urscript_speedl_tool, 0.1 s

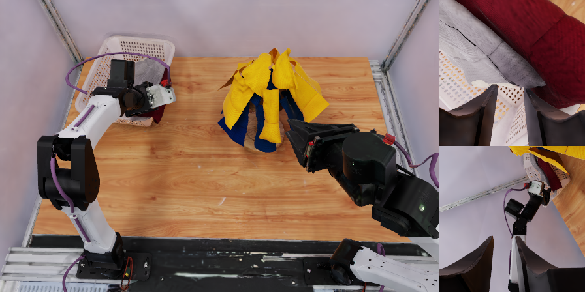R 139 571 365, -32 31 90, -7 94 -35, 25. L -281 842 642, 14 79 59, 22 56 -80, 31. Camera 962, -2 87 50, 100 2 0

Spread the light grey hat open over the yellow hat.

speedl(in_tool([0.000, 0.000, 0.000, 0.00, 0.00, 0.00]), a=5) # right
rq_move(179) # right
speedl(in_tool([-0.003, -0.019, 0.020, 0.17, 0.33, 0.10]), a=5) # left
rq_move(166) # left
